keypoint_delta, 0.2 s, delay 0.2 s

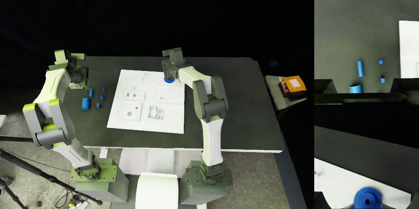R 66 823 694, -20 67 72, 96 0 27, 46. L -361 751 555, 1 83 55, 100 0 -2, 29. Camera 878, -1 85 52, 100 1 0

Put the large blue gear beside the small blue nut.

R501503512496501499507501501 L500500500495500501504500500
